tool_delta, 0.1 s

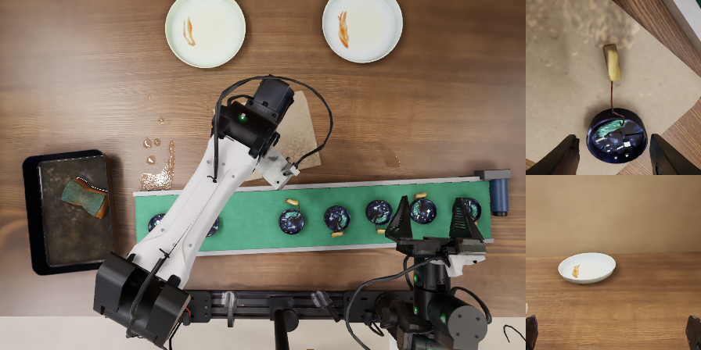R 297 563 -44, 4 5 100, 100 1 -4, 94. L -26 677 60, -1 100 -1, -64 -1 -77, 43. Camera 749, 0 100 1, 100 0 0

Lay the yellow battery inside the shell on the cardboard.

R500500500 L501502508500499498499
